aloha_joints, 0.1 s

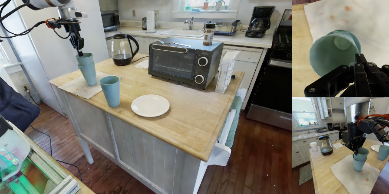R joints 8 9 17 -121 -10 125 40, 500 214 181, -3 -10 -99, 15 98 -10, 3. Camera 7 -549 404, 70 48 -53, 54 -84 -4
[0.135, 0.163, 0.304, -2.115, -0.174, 2.184, 0.700, 0.03]

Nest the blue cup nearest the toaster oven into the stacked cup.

[0.141, 0.198, 0.298, -2.121, -0.218, 2.218, 0.733, 0.00]
